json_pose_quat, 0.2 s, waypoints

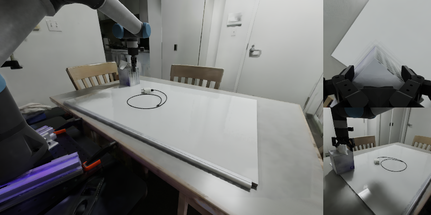R 732 336 113, 0 0 -100, -73 -68 0, 85. Camera 38 -443 296, 72 54 -44, 60 -80 -1
{"arm": {"position": [0.732, 0.336, 0.113], "rotation": [0.000, -0.917, 0.400, 0.002], "gripper": 0.085}}

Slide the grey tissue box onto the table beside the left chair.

{"arm": {"position": [0.699, 0.365, 0.117], "rotation": [0.000, -0.924, 0.383, -0.002]}}
